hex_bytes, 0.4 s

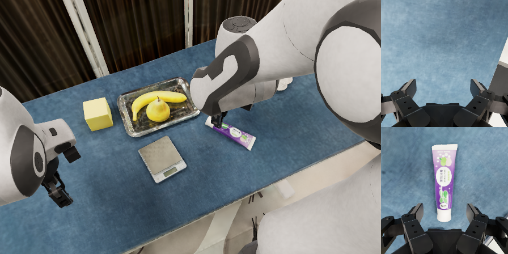R 96 715 480, 0 100 0, -49 0 -87, 68. L -314 665 240, 0 100 -5, 60 -4 -80, 85. Camera 802, 0 85 52, 100 0 0

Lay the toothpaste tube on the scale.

8EE7F59B7800800800333800800800800800800000
